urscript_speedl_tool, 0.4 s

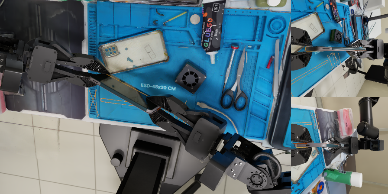R -102 576 -207, -88 35 34, 36 0 93, 8. L -218 616 -162, 81 49 -31, -36 0 -93, 10. Camera 702, -18 93 -32, 98 19 0

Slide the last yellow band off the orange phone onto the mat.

speedl(in_tool([0.000, 0.001, 0.001, -0.01, 0.00, 0.00]), a=5) # right
rq_move(255) # right
speedl(in_tool([-0.051, -0.001, 0.037, 0.00, 0.00, 0.00]), a=5) # left
rq_move(248) # left
